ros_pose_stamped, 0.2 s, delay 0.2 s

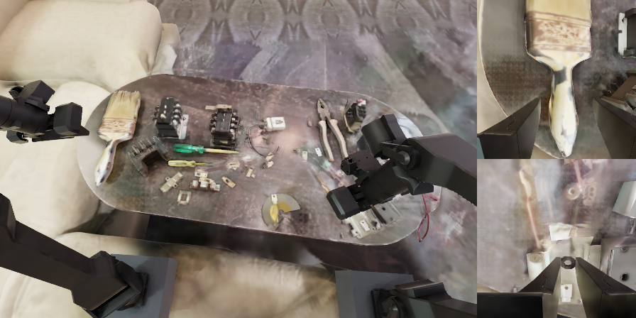R 221 -231 40, -2 -1 -100, 40 -91 0, 10. L 326 455 111, 27 -29 -92, 2 -95 31, 45. Camera 51 45 590, 43 3 -90, 6 -100 0
right_pose: {position: {x: 0.2207, y: -0.2309, z: 0.0398}, orientation: {x: 0.978, y: 0.206, z: -0.009, w: 0.002}}
right_gripper: {position: 0.0101}
left_pose: {position: {x: 0.3255, y: 0.4552, z: 0.1107}, orientation: {x: 0.979, y: 0.031, z: 0.132, w: 0.155}}
left_gripper: {position: 0.0447}

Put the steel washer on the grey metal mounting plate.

right_pose: {position: {x: 0.2090, y: -0.2372, z: 0.0340}, orientation: {x: 0.979, y: 0.206, z: -0.007, w: 0.002}}
right_gripper: {position: 0.0000}
left_pose: {position: {x: 0.3252, y: 0.4550, z: 0.1107}, orientation: {x: 0.979, y: 0.031, z: 0.131, w: 0.155}}
left_gripper: {position: 0.0445}
